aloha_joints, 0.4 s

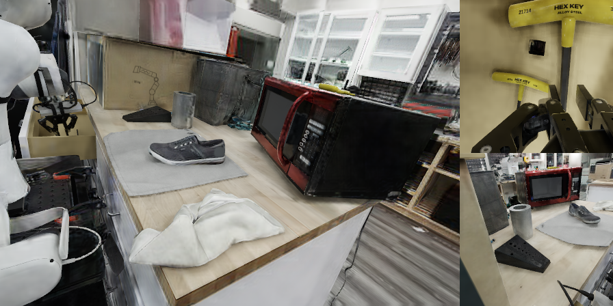R joints 75 29 -6 -140 -26 179 -3, 165 485 -106, 13 16 -98, -98 -13 -15, 25. Camera 134 -662 310, 61 70 -37, 78 -60 18
[1.310, 0.502, -0.113, -2.439, -0.455, 3.124, -0.059, 0.28]

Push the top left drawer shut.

[1.619, 0.115, -0.332, -2.668, -0.660, 2.962, 0.259, 0.00]
